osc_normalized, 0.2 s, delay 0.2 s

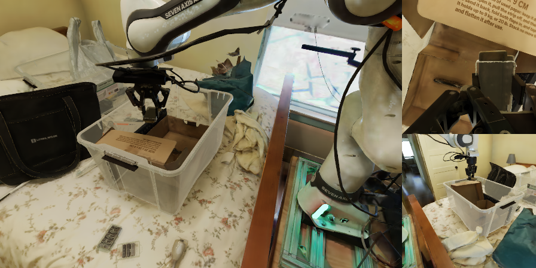R 614 99 320, -5 3 -100, 91 42 -3, 40. Camera 211 571 716, 32 -72 -62, -89 -45 5

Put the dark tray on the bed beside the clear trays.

[0.025, 0.179, -0.001, -0.002, -0.010, -0.023, 0.98]
